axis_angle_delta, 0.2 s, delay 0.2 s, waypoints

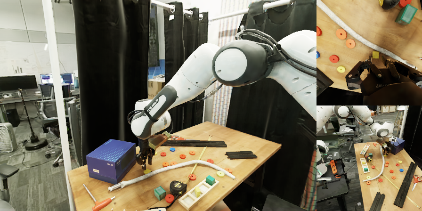R 683 31 43, -1 0 -100, -20 98 0, 40. Camera 129 469 541, 70 -67 -25, -70 -72 -3

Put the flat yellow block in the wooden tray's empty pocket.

position: 0.5 0.3 -2.5; rotation: 0.29 -0.93 0.22 1.0; gripper: 4.0
